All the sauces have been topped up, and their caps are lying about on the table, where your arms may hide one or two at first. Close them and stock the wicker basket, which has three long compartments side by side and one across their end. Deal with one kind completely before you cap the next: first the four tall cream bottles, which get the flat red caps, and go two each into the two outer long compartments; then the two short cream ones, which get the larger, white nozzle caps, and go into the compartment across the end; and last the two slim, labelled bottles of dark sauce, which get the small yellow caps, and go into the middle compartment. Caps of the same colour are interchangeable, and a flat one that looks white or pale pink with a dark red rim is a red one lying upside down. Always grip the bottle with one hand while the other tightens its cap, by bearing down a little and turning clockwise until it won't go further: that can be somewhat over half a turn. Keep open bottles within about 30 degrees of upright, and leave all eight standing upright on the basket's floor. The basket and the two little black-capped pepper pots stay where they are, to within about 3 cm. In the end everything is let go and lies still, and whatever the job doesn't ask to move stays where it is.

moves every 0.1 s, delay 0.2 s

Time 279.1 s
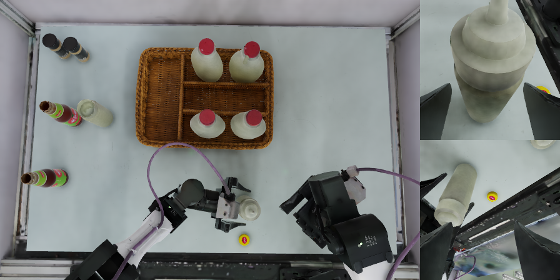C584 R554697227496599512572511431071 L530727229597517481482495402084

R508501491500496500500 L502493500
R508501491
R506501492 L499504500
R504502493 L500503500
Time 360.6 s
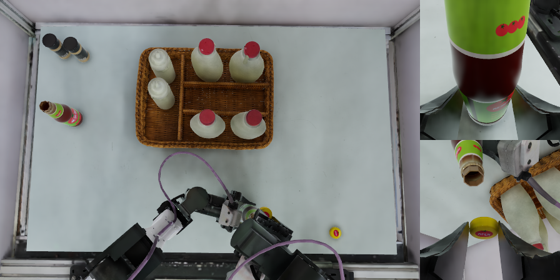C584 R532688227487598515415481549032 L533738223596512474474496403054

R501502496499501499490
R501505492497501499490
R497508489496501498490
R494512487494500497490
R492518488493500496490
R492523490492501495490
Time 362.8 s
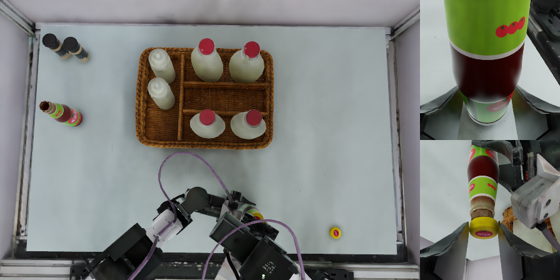C584 R530702222500600500413500549032 L533738223596512474474496403054

R502506500
R502505500
R502505499
R502505499
R502505499
R502505499
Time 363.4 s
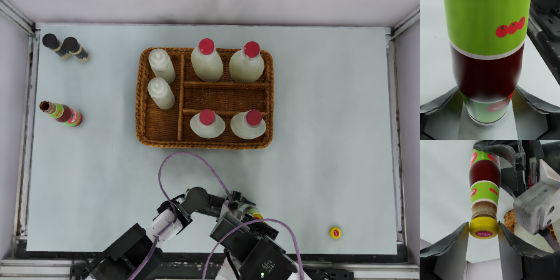C584 R530703222500600500413500549032 L533738223596512474474496403054

R501505499
R501505499
R501505499
R501505499498501497490
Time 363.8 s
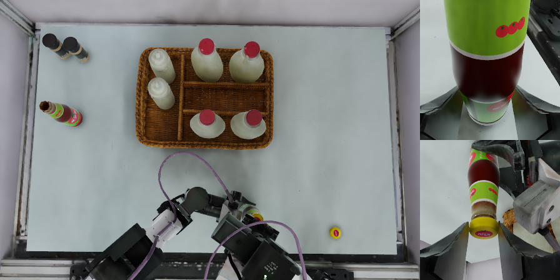C584 R530703222498600501413498549032 L533738223596512474475496403054

R501505499498501497490
R501507499498501497507
R501510499498500498500
R501510499498524498500
R501509499497547497500
R501509498496568497500
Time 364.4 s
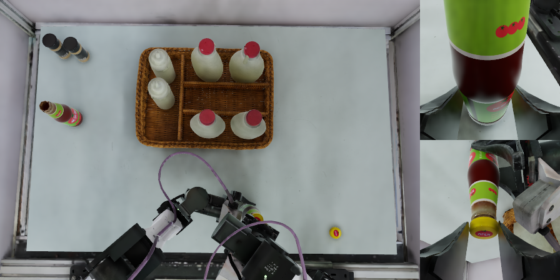C584 R530703222497600502417496556032 L533738223596512474475496403054

R501509498495579497500
R500509499495570497500
R500509500495558498500
R500509500494562498500
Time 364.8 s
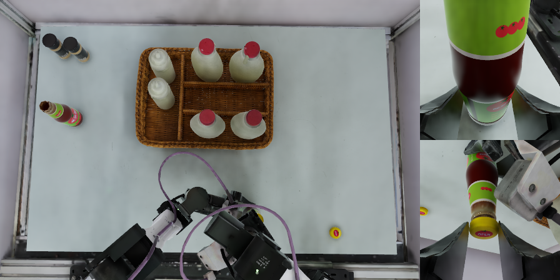C584 R529703223498600504459496591033 L534738223596512474474497403054

R500509500494570498500
R501507499494579499500
R501505498495583499500
R501505499495571499500
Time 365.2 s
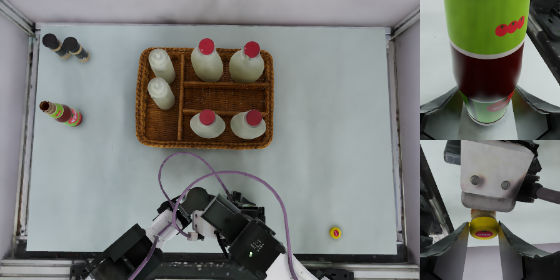C584 R529704224499600503519497598033 L534738223596512474474497403054

R501505501495557498500
R500505500495560498500
R500504500495568498500
R499504499495578499500
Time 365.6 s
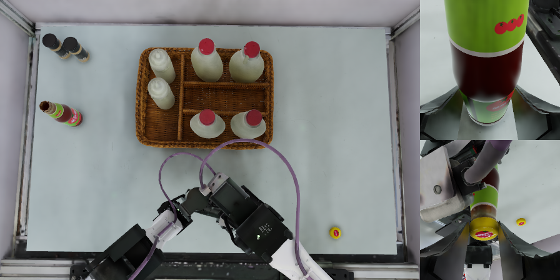C584 R530705225499600503573499569033 L534738223596512474474498403054

R499504499495583499500
R501504498496570499500
R503504498496557499500
R502504498497561499500 L500500503
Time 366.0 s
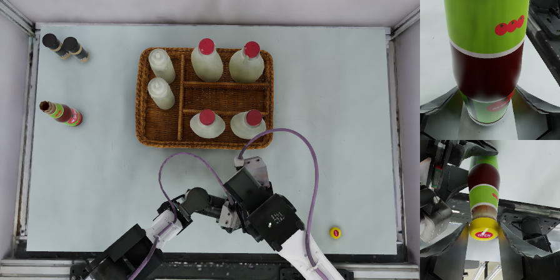C584 R531705225500600501600500505033 L533738222595512473473497404054

R502503500497572499500 L501500505
R502502501497582498500 L501500505
R501501502498586498500 L501501505
R501500501499575499500 L502500505
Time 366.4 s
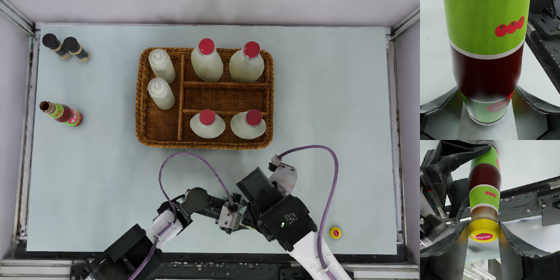C584 R531706223499600499587500450033 L533738221595512471471495404054

R503499500499561499500 L501501505
R503498501500541499500 L501501504
R501498502500526499500 L501501504
R500498502500516500507 L501501504
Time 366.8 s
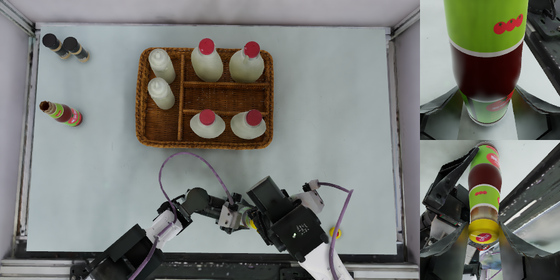C584 R532706223500600499545499411033 L533738221595512471472495404054

R500498502500510500500 L501501503
R501498501500507500500 L501501502
R501498500500504500500
R501497500
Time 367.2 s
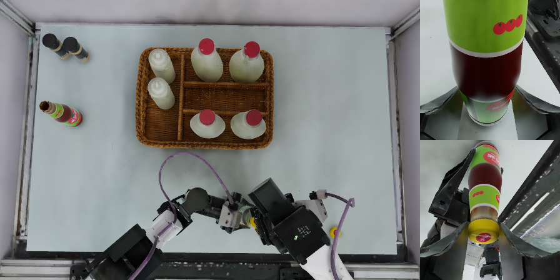C584 R532706224500600498533498406033 L533738222596512473474495404053

R501497499
R501497499
R501498498
R501497499
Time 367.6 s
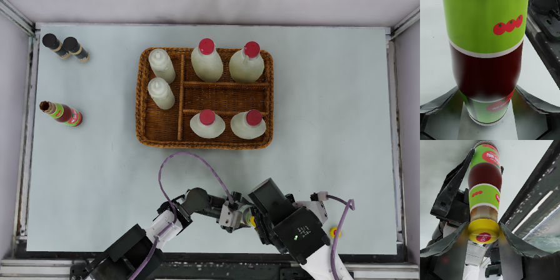C584 R532706224500600499531499405032 L534738222596512474475496403053

R501498499
R501498499
R501498499500499500514
R501498499500499500512
R501498499500500500509
R501498500
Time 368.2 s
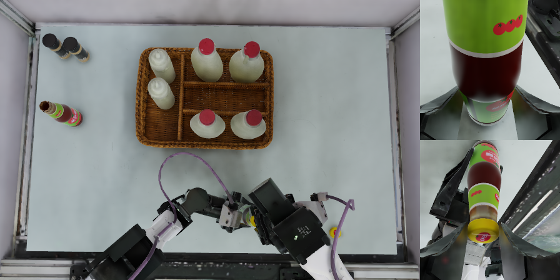C584 R532706223500600498531498405044 L534738222596512474475496403053

R500498501
R500498502
R500491502502500501500
R499483503503500502500
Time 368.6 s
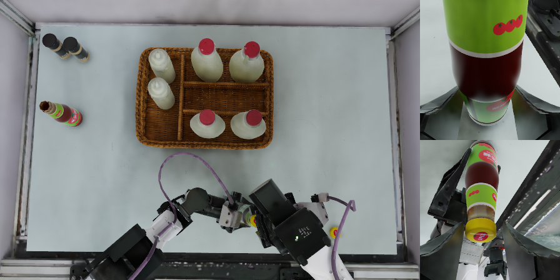C584 R532706223500600497531498405044 L534738223596512474475497403053

R498481504504500504500
R498483504505499504500
R500491502504476502500
R499495502504452500500
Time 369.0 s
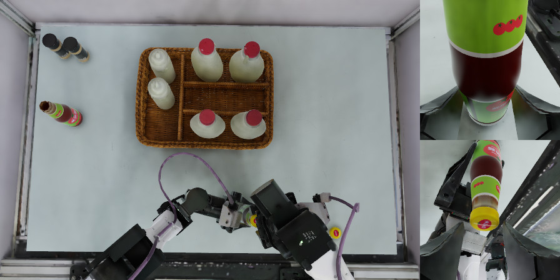C584 R531701224497600501531502405044 L534738223596512474475497403053

R499498503504432499500
R499503503503422497500
R500506501503416495500
R501505500503414495500
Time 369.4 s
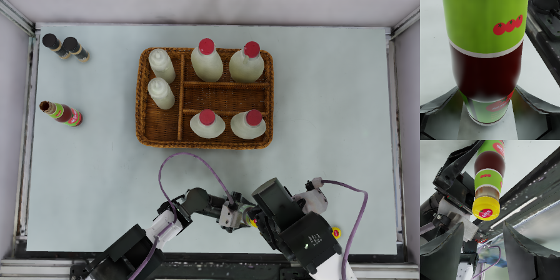C584 R531699224495600504571506430044 L534738223596512474475497403053

R501504500504412496500
R500504500504411496500
R500504502504411496500
R500504504505411496500
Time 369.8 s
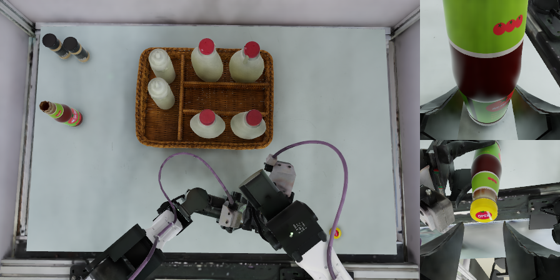C584 R532699223496600503600504502044 L534738223596512474475497403053

R499504506510433502500
R498504507514455509500
R497504507517474516518
R494502508519484522518
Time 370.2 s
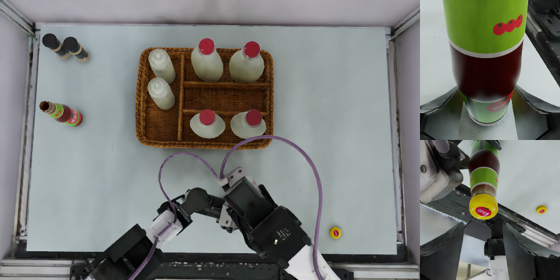C584 R533700222495600504576502566044 L534738223596512474475497403053

R489501511520489525514
R485503515519491525500
R481505516519491525500
R479505516519491526500
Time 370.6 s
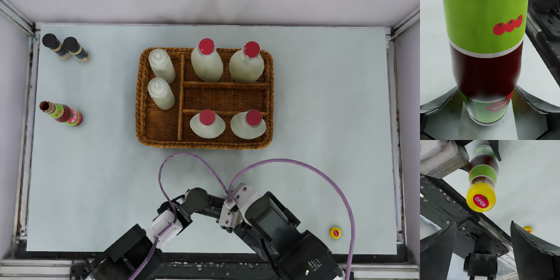C584 R536700221472594519566504575062 L534738222596512474474497403053

R479505516520491527500
R479502516520491527500
R478500517521491528500
R477499517521490528500
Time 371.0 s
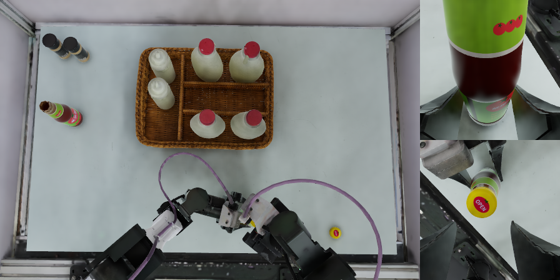C584 R535703221455584529562506578062 L534738222596512474474496403053

R477500516521490528500
R477498515522490527500
R477497515522490527500
R477495514522490526500
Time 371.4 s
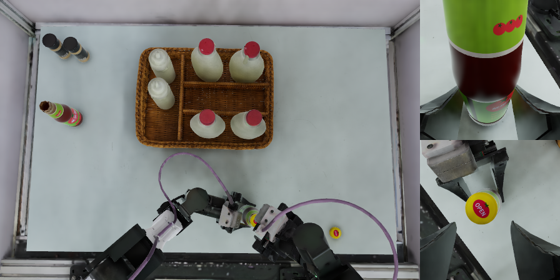C584 R534707221436567538557507582062 L534738222596512474474496403053

R479492513519491522500
R481491512518491520500
R482490511517491519500
R485495510517492519500
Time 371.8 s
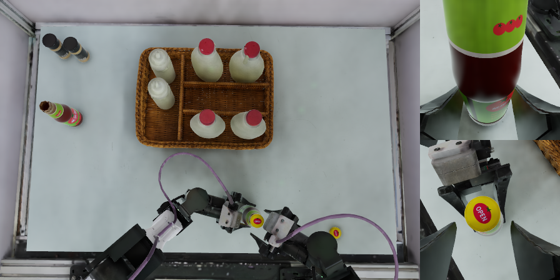C584 R531708223423548543551505586062 L534738222596512474474496403053

R487494507513493515500
R488489506511494512500
R489485506509496508500
R491489505506497506500
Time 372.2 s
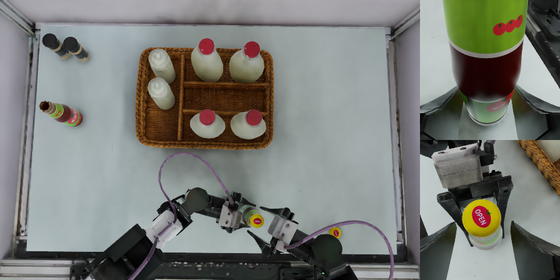C584 R529710224417535543547503588062 L534738222596512474474496403053

R494494503504498505500
R494496502503498504500
R495498502503498503500
R496497503503499502500
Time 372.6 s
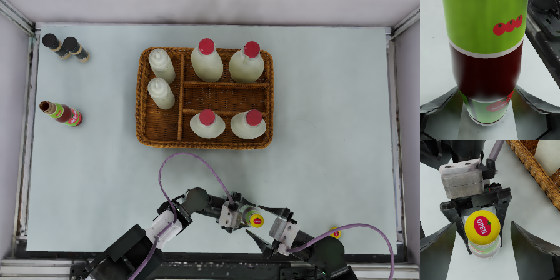C584 R528708225415530543546502589062 L534738222596512474474496404053

R497497503
R498498502
hold
hold
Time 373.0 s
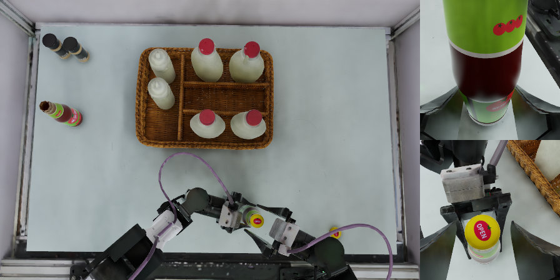C584 R527707225414527543545500589062 L534738222596512474474496404053

hold
R501502500
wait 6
R500502499499500500460
R500501499499500500460
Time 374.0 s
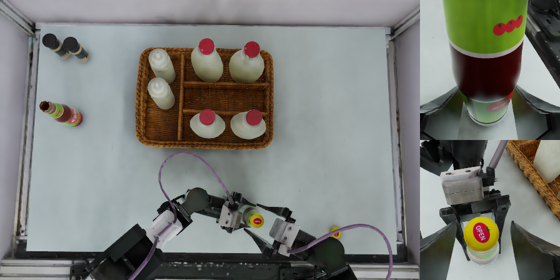C584 R527707226414527543545500589062 L534738222596512474474496404053

R500501499499500500468
R501501500500500499488
R501501501500501499488
R501501501500501499488
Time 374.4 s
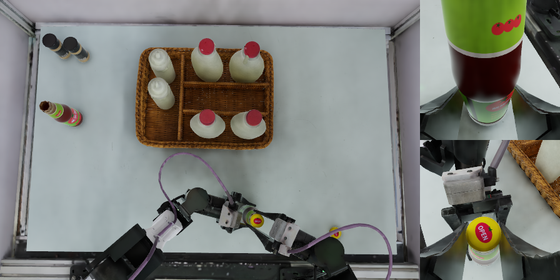C584 R527707225414527543545501590033 L534738222596512474474497404053

L500500501500500500533
L500500500500500500533
L500500500500500500529
hold
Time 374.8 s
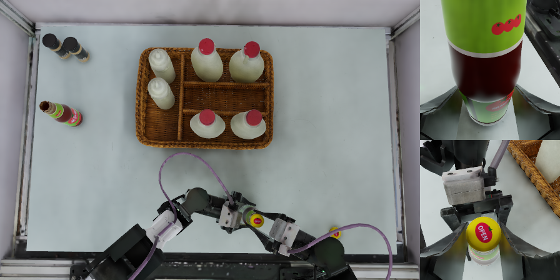C584 R527707225414527543545501590033 L534739222596512474474497404083

hold
L500498501
hold
R502497498498500499490 L494496501500501500500
R502493496495500498490 L488494501500502499500
R502478496496499498490 L476488507501500499500
R500463496498498499490 L466482513502496497500
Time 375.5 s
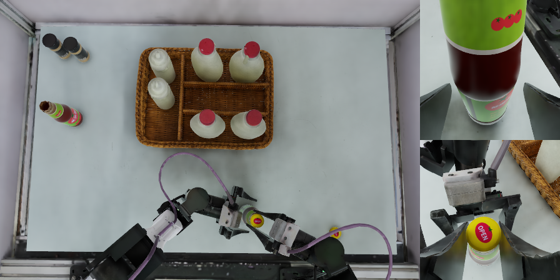C584 R527707225414528543545501589033 L533739222595513472473496404085

R498461498 L468482511503496497500
R496454502506496504490 L466484511504494497500
R495447507510495505490 L464489510504492497500
R495440511513494506490 L456493512503490498500
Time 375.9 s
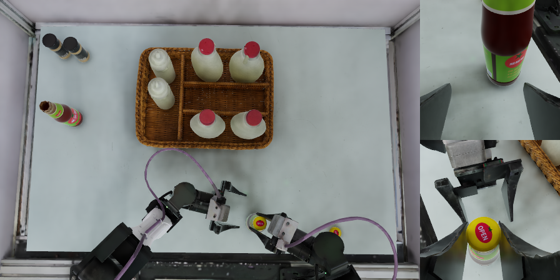C584 R529707223417540539546509588033 L525736227597511477478495403085

R493441511515494508490 L467491511504492497500
R496440519516494508490 L468489512506491496500
R499441525515493508490 L466490511506491496500
R502437534513494507490 L457492512505489497500
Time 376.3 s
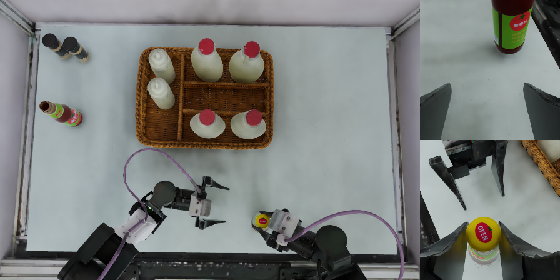C584 R531703225419543539547508588033 L514736231598512487488494401085

R499440529515493507490 L466490512505490497500
R499442528516492507490 L467490511506491497500
R501443527515491507490 L467491509505491497500
R505440535514492507490 L460494510504489498500
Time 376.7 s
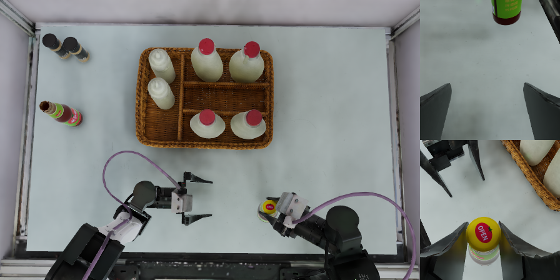C584 R535698235421546541549507587033 L503735236599511499499494400085

R503444532515493507490 L465494510504490498500
R503445531516492507490 L466493509505490498500
R503446530515491507490 L465493508505490498500
R505444536513491507490 L458495509504488499500
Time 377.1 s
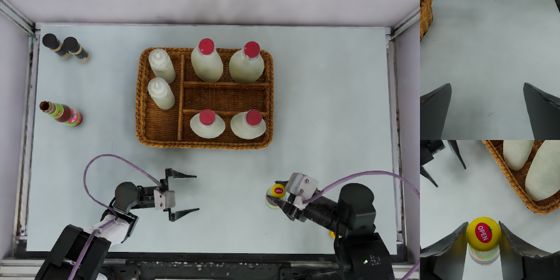C584 R539693245422547542550506586033 L492735240599510510511494401085

R504447532514492507490 L465494508505490499500
R504449531515492507490 L467494507505490499500
R503451529514491507490 L466495506505490499500
R505449535514491508490 L459497508505488499500
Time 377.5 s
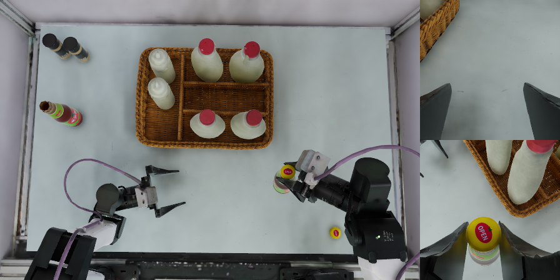C584 R544688256423548542550505586033 L481735244597509523523494403085

R503451532514492507490 L465496507505490499500
R503454533515492508490 L467495506505490500500
R501455533514492508490 L467497505504490500500
R501454539514492509490 L460499507503487500500
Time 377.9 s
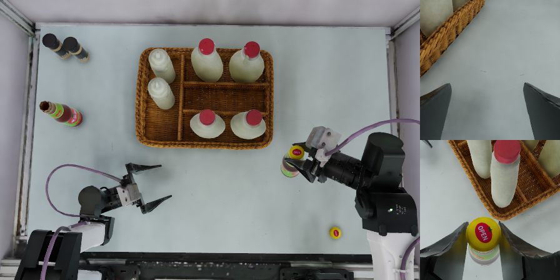C584 R548685267423548542550505587033 L470735249593508535536495407085

R500456534514492508490 L466498506504489500500
R497458532515492509490 L467498506503489500500
R493458529514491509490 L466500506502489500500
R490457533514490510490 L460502508501486500500
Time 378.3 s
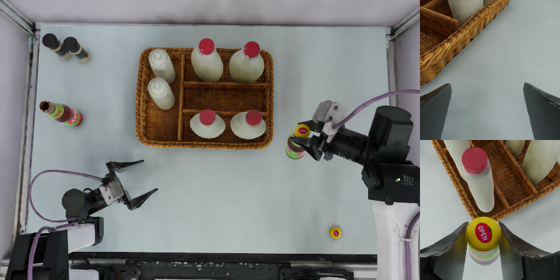C584 R551685279423548541549504587033 L458734253588506548548496412085

R490457528514491510490 L468503506500489500500
R488460525514491510490 L469503506500490500500
R485461520513491511490 L468503508501489500500
R483459524513491511490 L459502513501486500500
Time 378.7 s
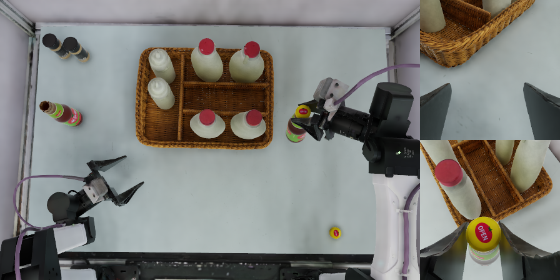C584 R551686289421547540547504588033 L447734256581506559559496419085

R483458520514491511490 L466501512501489500500
R482458517513491511490 L466498514502489500500
R478458513512490512490 L464499515502488500500
R475456515513490512490 L458501516501486500500
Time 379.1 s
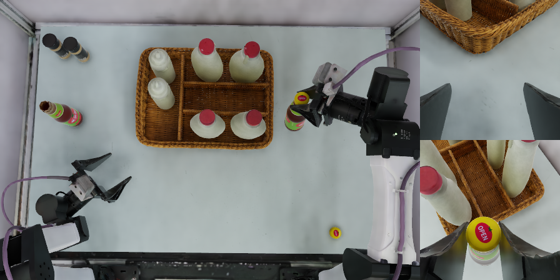C584 R551687298420546540546504588033 L435735261572506569570496428085

R476456511512490512490 L465500513501488500500
R476457509511491512490 L465499515501487500500
R476457510512491512490 L463500517501486500500
R474456511512490512490 L455501521501483500500
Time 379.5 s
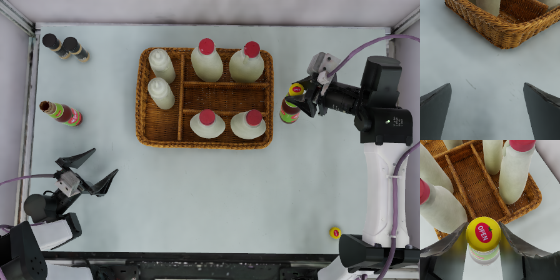C584 R548689303419544538544505589033 L425735265564505576577496436085

R475456509512490512490 L460500518501485500500
R476455507513490512490 L460500519501484500500
R477457503511491512490 L460500521501484500500
R478454503512491512490 L457500523501483500500
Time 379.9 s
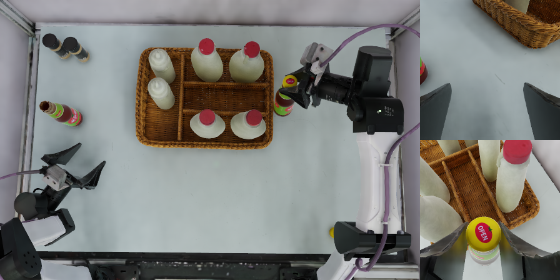C584 R544690307417543536543506590033 L415736270556504583583496444085

R479452503513491512490 L462500520501485500500
R482451501514491511490 L467500518501487500500
R485451498513492511490 L473501517501489500500
R486450497514492510490 L475502517501489500500
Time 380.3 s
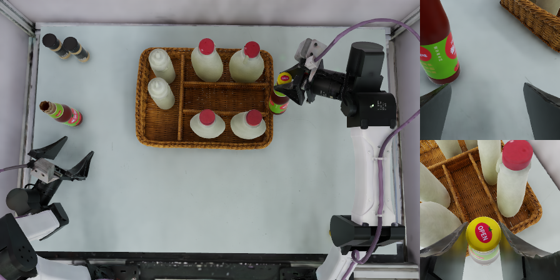C584 R542691309417542535542508590033 L406735276547503588588497453085

R487450496514492510490 L477502515500490500500
R487450496514492510490 L480501513500491499500
R487452496514492510490 L483500510500492499500
R489459496512492509490 L485502509500493499500
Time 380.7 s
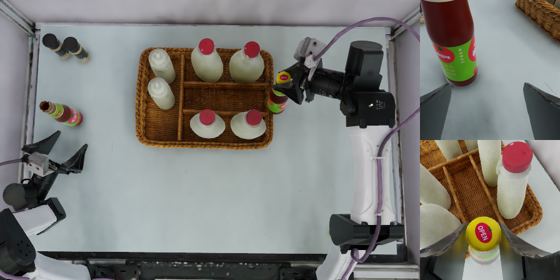C584 R541689309416540535542507591033 L401735280542502591591498458085

R491468494509494507490 L487503508500493499500
R493475493507495504490 L487502509500493500500
R496483494504497503490 L487501509500493500500
R498489495502498501490 L489500508501494500500
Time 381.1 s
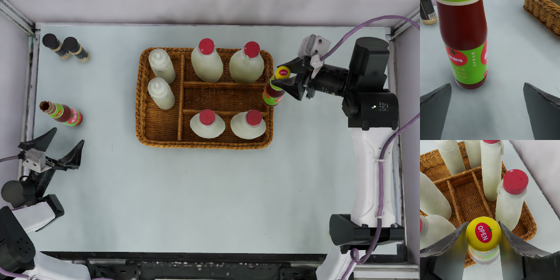C584 R539681310411531534536502593033 L398736283539502592592498461085

R500494497 L490501506500495500500
R501499499 L492502503499496499500
R502504499 L493501502500496500500
R502506499 L494500502500496500500
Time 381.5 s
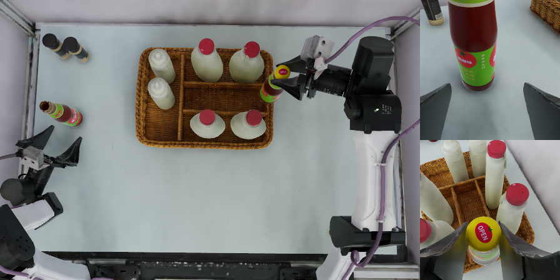C584 R538677309410529533535499594033 L397736284538502593593498462085

R502506499 L495501502500496500500
R502506500 L495500502500497500500
R502505501 L496500501
R502504502 L498500501
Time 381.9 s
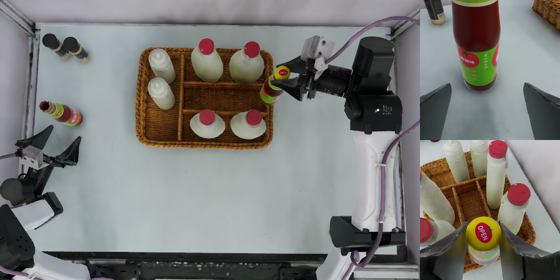C584 R538678308410529533535501594033 L396736284536502593593498464085

R502504502
R501503502
R501503502
R501503502
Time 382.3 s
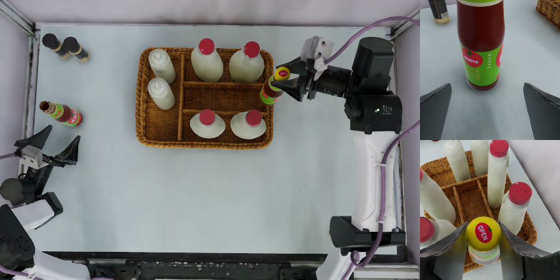C584 R538678308410530533535501594033 L396736285535502594594498465085

R501503502
R501503502
R501503502
R501502502
R501502501
R500502501
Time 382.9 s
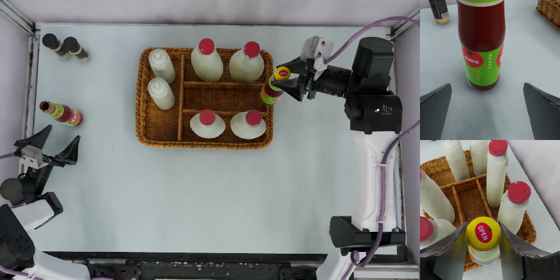C584 R538678308411530533535501594033 L395736285535502594594498465085

hold
hold
hold
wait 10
R494503501501498501490 L499501504499498499500
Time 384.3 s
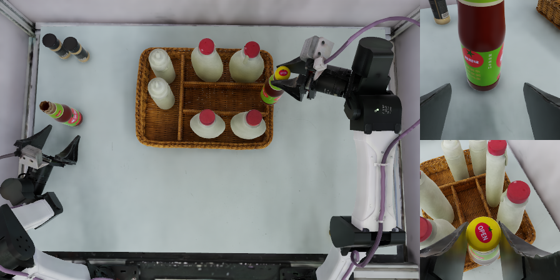C584 R538679309411530533535501594033 L395736285535502594594498465085

R487505501503497501490 L499502508498497499500
R480510500503495501490 L502500518498498499500
R473510498504493502490 L507499526
R472507497505493502490 L512497532499501499500
R475507497506493502490 L513499533499502499500
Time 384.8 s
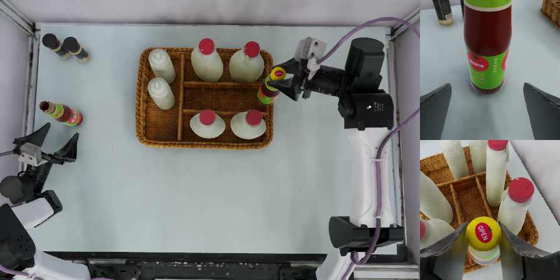C584 R534686309410531530532502595033 L396734290534501594594499466085

R484509497505495502490 L510501526
R491510497505497502490 L506502520498501499500
R496512497506498502490 L504503510
R498511497506498502490 L502503505
